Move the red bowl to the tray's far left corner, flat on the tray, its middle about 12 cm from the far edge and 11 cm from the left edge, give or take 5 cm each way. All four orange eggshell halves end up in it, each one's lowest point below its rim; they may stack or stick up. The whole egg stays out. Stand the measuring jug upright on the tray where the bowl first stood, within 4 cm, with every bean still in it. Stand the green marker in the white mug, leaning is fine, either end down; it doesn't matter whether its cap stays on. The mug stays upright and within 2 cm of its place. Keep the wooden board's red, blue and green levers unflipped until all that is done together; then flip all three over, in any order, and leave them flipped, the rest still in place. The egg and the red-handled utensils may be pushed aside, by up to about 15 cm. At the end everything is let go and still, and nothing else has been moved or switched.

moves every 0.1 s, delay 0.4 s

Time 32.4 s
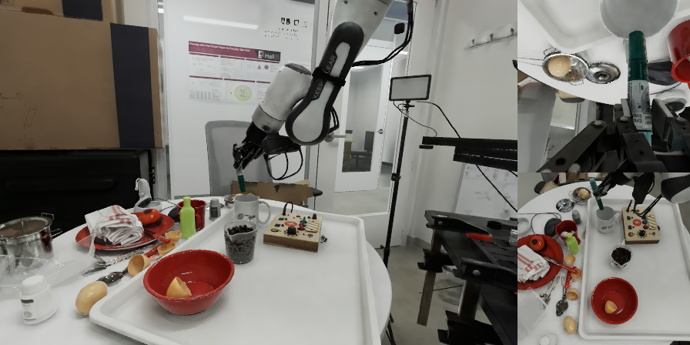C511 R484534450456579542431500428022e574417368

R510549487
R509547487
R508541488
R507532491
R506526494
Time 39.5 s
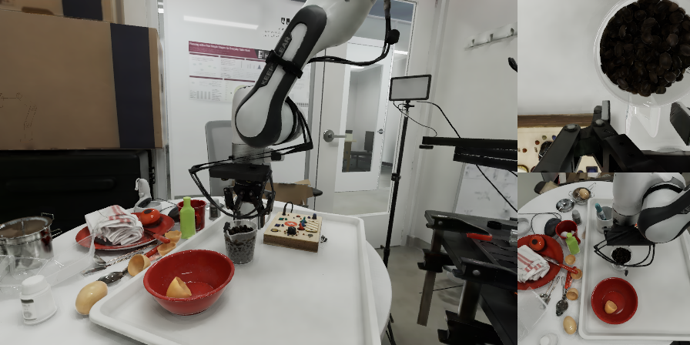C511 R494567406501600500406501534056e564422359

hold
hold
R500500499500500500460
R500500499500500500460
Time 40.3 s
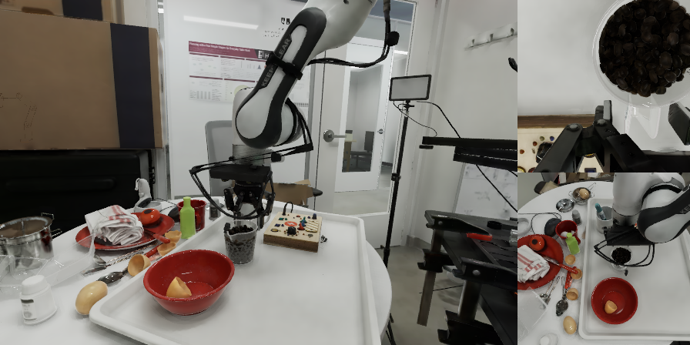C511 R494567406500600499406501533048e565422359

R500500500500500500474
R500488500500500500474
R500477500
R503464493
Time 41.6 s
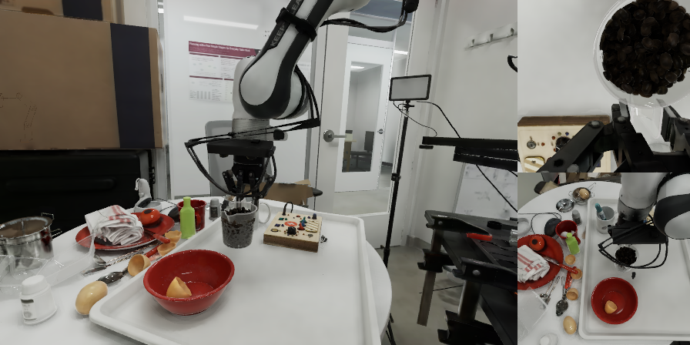C511 R494551395498600499405498532025e571409352

R533523458503501499490
R525531474
R516535488
R509539496
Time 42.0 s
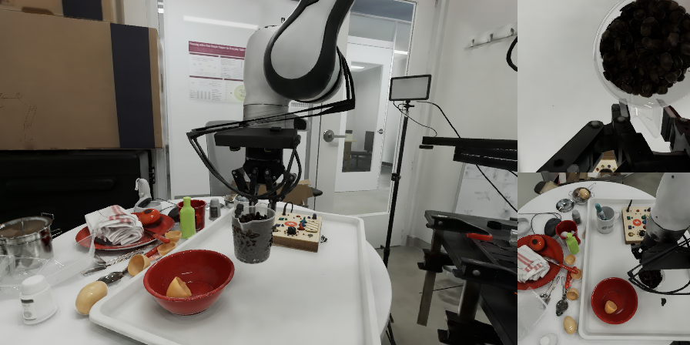C511 R503547370500600498405500532025e577399342

R505535499
R502530500
R499523500
R497519500
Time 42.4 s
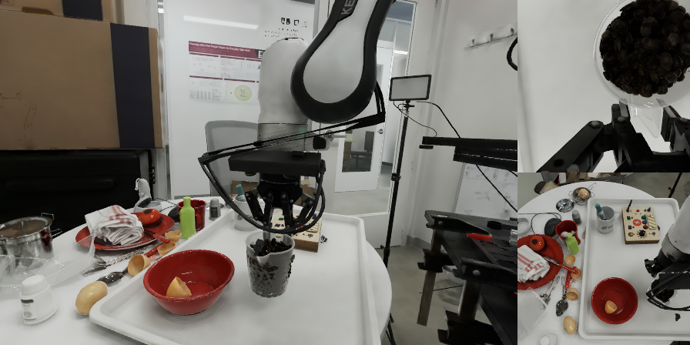C511 R509555361500600498405500532025e576400339

R497512500
R498507500
R498502500
hold
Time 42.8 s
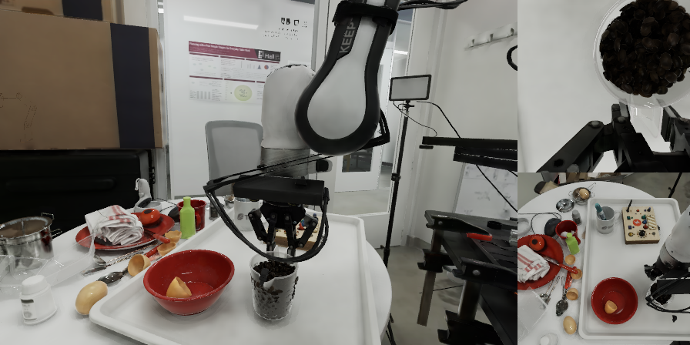C511 R511565361500600500405501531025e570406340

hold
hold
hold
hold
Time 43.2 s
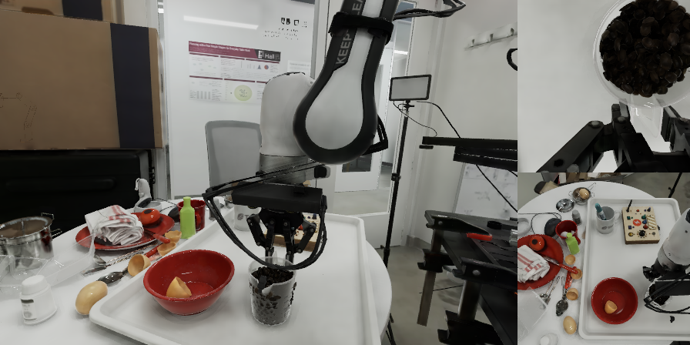C511 R511567361500600500405500531025e568408341

hold
hold
hold
hold
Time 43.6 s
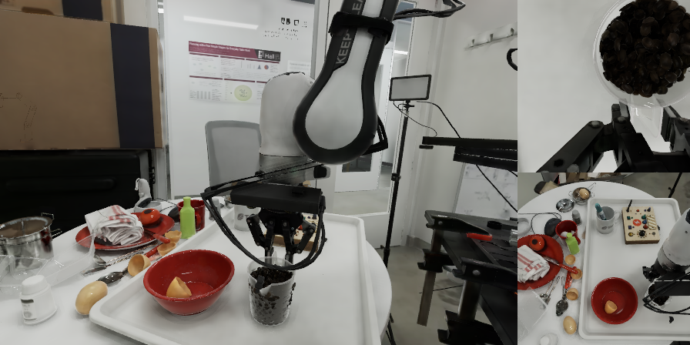C511 R511567361500600500406500533025e568408341

R501501500500500500520
R501500500500500500520
R501486500500500500520
R501472500500500500513
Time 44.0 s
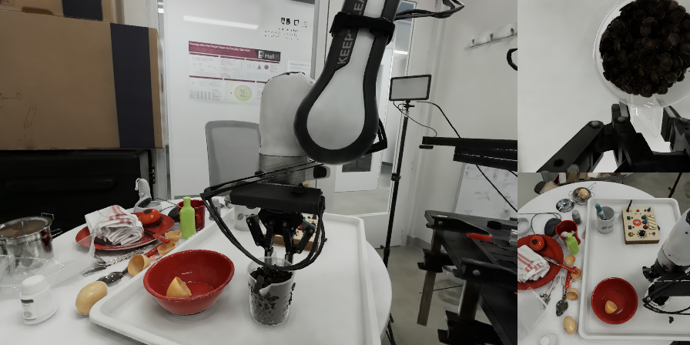C511 R510567361500600500406500533025e568408341

R496461504500500500505
R494454507
R480460520501496501500
R466469532502491504500
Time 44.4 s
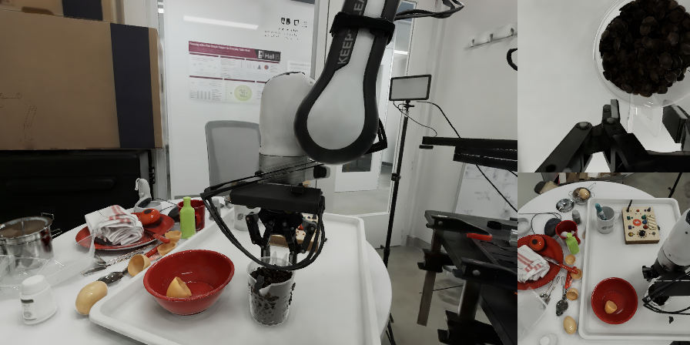C511 R510567361500600500406500533043e569407341

R450485546504486506500
R440499556505483507500
R431511559506482507500
R425520560506482507500
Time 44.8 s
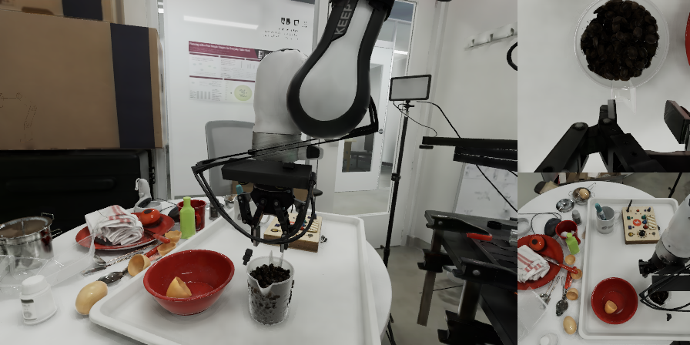C511 R504557365496600501405496532046e572404341

R420524559507482508500
R417525559508482509500
R416524558509481509500
R417523557510480510500
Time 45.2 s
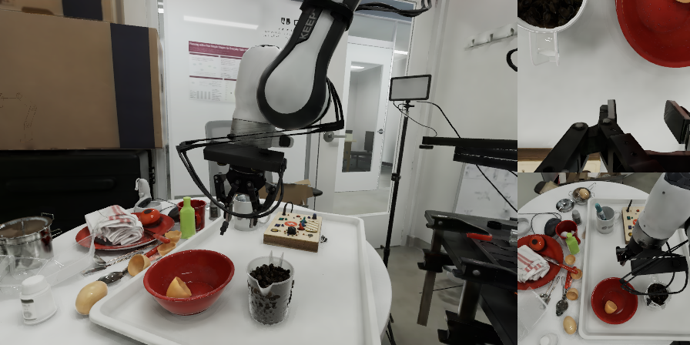C511 R490553379488599506403487520046e571406346

R427522548508484508500
R437521540506488506500
R454520525504492503500
R468519513502494501500
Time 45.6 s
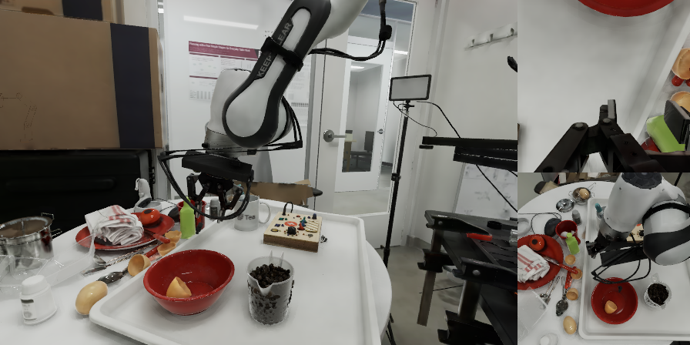C511 R466558399477597511403477501046e562424355

R479513504501495500500
R486507499500495499500
R490502498500496499500
R493498498500496498500
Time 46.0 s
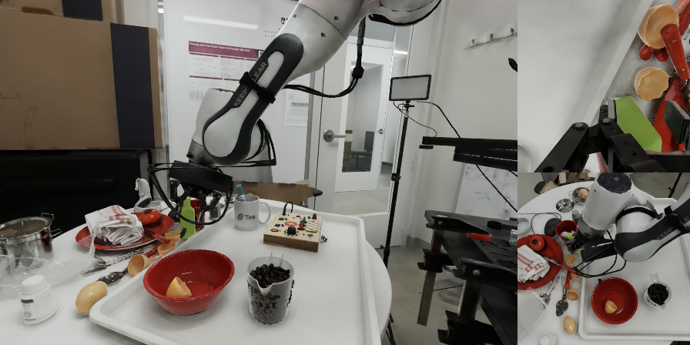C511 R452564411469594515405470491046e558440361

R495498497500496498500
R496498496500496498500
R496499496500497498500
R498500497
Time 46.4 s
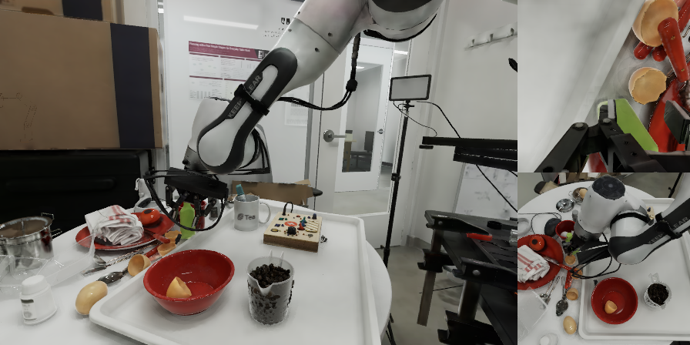C511 R448567412468594515405469490046e556446362

R499501498
hold
hold
hold
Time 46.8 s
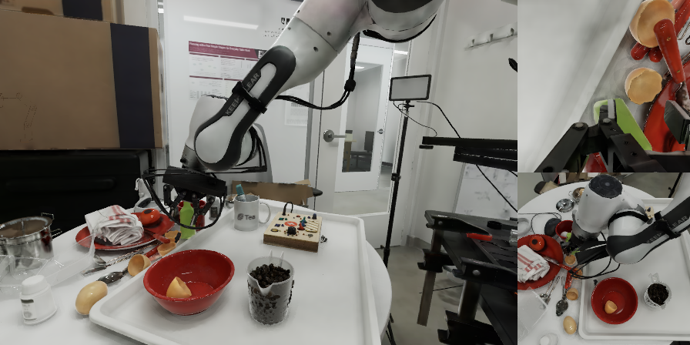C511 R447567412469594514405471487046e556446362

hold
hold
hold
hold
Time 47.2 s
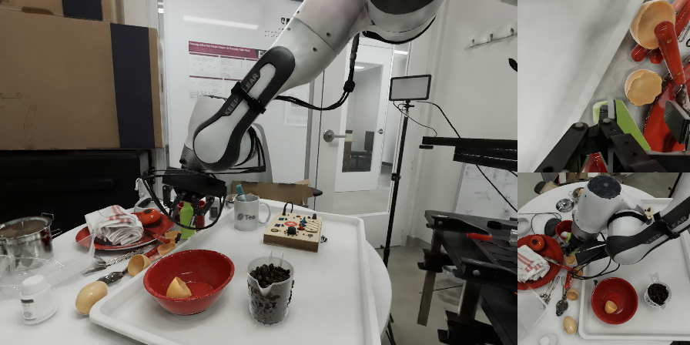C511 R447567412469594514405471486046e556446361

hold
hold
hold
hold
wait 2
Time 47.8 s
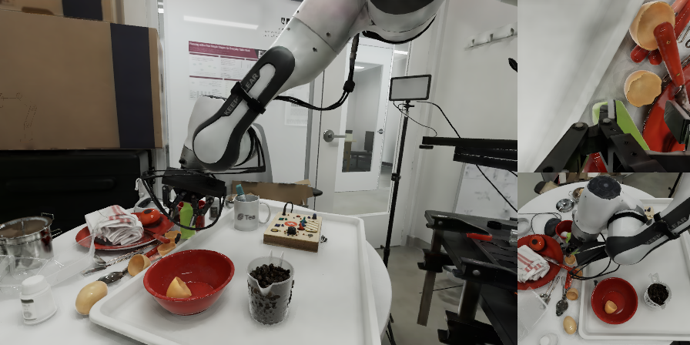C511 R447567412470594514405471486046e556446361

hold
R499505501500500500476
R498512501500500501476
R497517501500500501478
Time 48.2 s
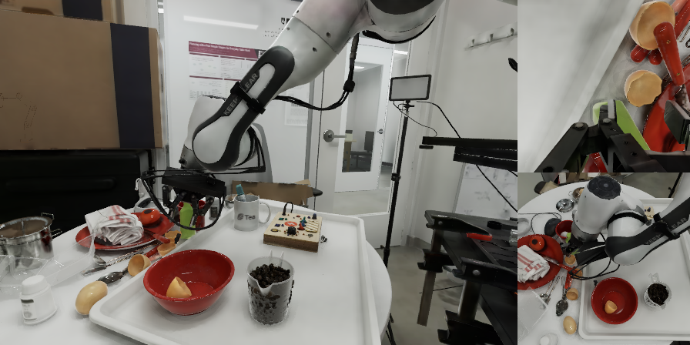C511 R447567412470594514405471486046e556446361

R496522502500500501488
R494522503
R493521504
R492520504
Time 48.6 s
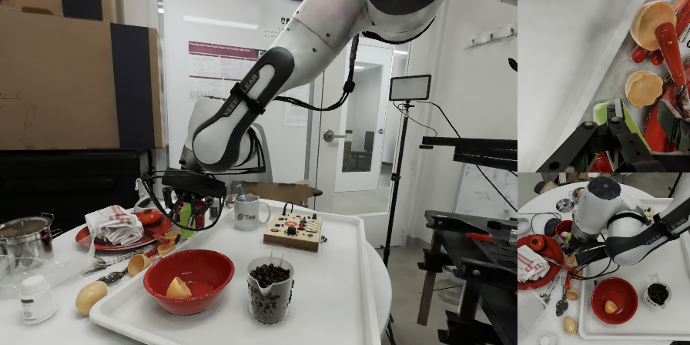C511 R447567412470594514405471486034e556447361

R492519504
R493514504
R494509503
R495505503
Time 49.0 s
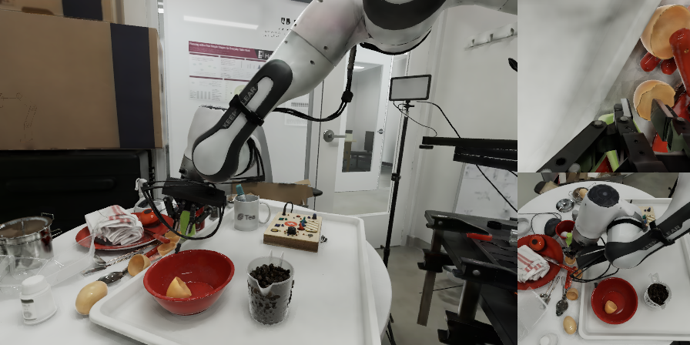C511 R447574411470594514405472487022e555452361

R496502502
R497502502
R498502502
R499502501
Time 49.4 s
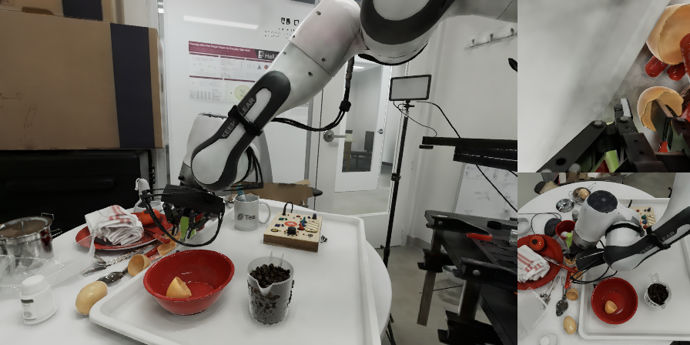C511 R446577412470594514405472487022e555456361

R499502501
hold
hold
hold
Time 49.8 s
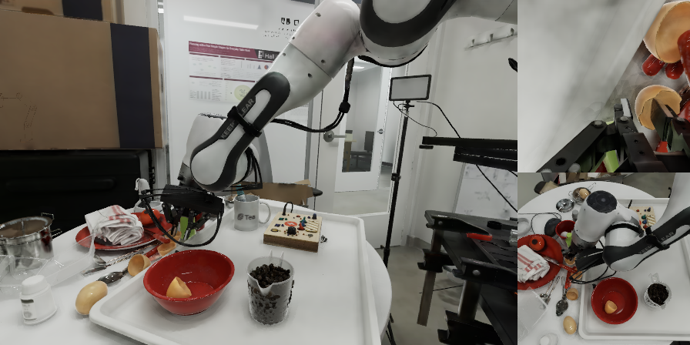C511 R446577412469594514405471487022e555457361

hold
hold
R501500500500500500478
R501500500500500500478
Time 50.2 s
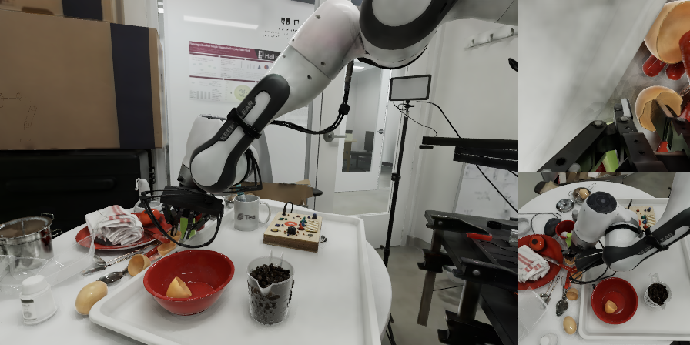C511 R445578412469594514405471487022e555458361

R501500500500500500481
R501500500500500500491
R501500500500500500494
R500500500500500500494
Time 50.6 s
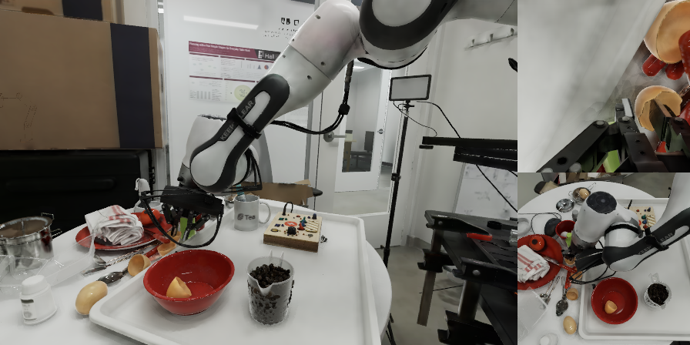C511 R445578412469594514405471486019e555458361

R500486500500500500494
R500472500
R504460494
R509451487
R523454466496504495494
R534458448493508492494
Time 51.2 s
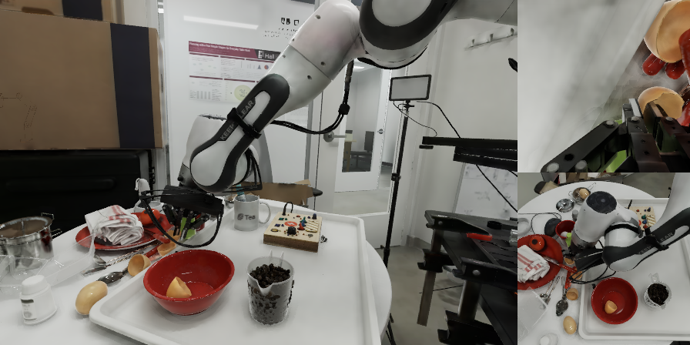C511 R445577413469594514405471486006e555457361

R547467427490513488494
R558472415489517485494
R565477411489519483494
R569479411490520483494
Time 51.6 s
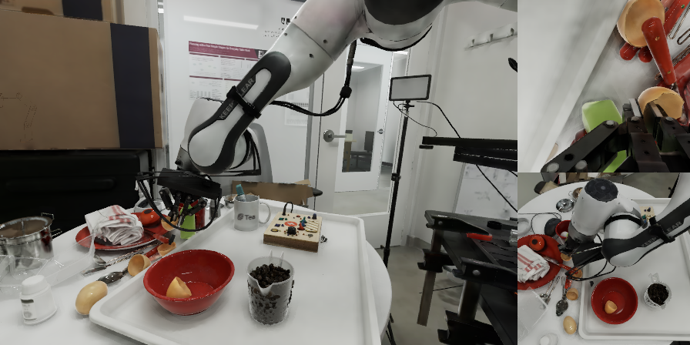C511 R444566410468594514406470487006e555448360

R565485422492519484494
R561490433493518486494
R549503454496513490494
R539513470498509493494
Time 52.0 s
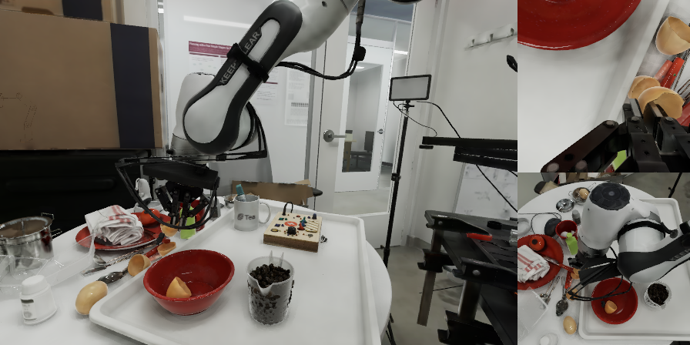C511 R452561390478597508402478500006e556433352

R528525486500506495494
R519532494501505497494
R511533499501504499494
R506532500501503500494
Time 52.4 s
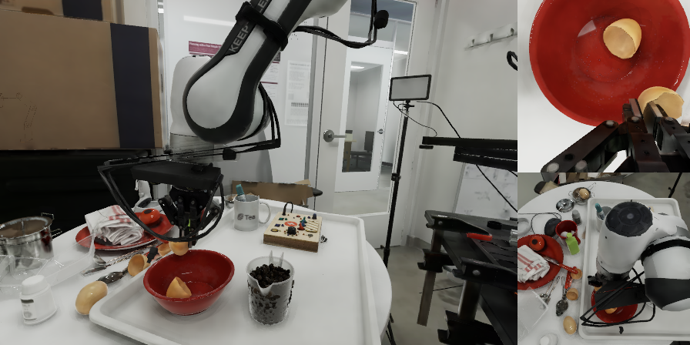C511 R465560368491600502402491516006e558423342

R502522500501503500494
R499511500501503501494
R497503500501503501494
R497499500501503501494
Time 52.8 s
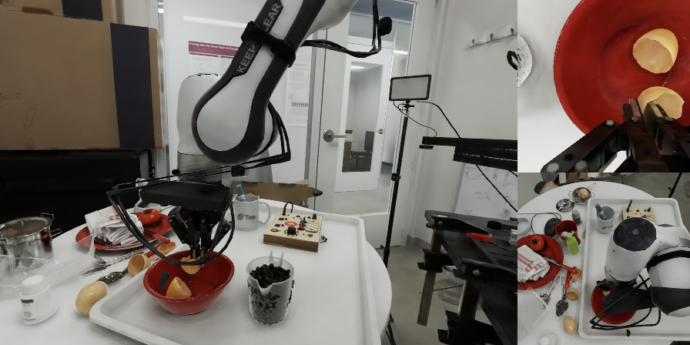C511 R471568364496600501402496518006e556425341

R498499500
hold
hold
hold
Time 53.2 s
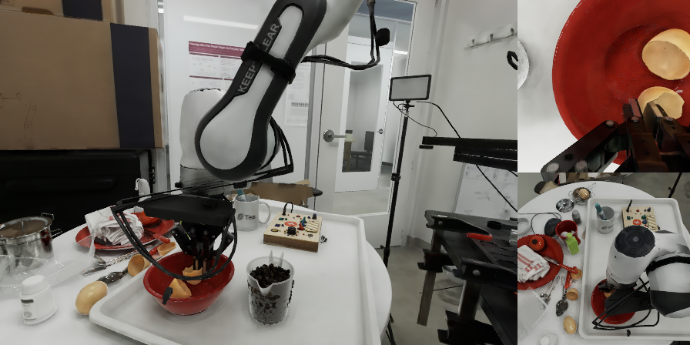C511 R472574364496600501402496519006e555428341

hold
hold
hold
hold
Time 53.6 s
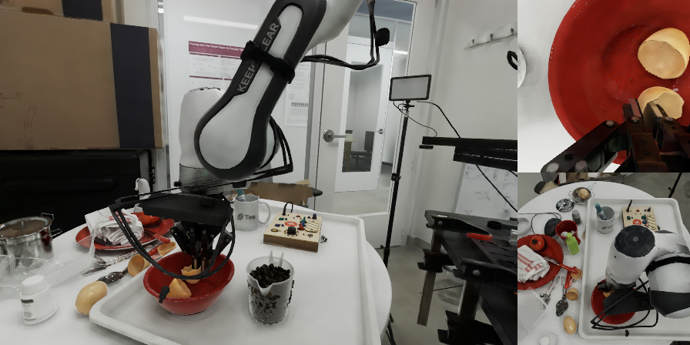C511 R472573365495600501402495521006e555428341

hold
hold
hold
hold
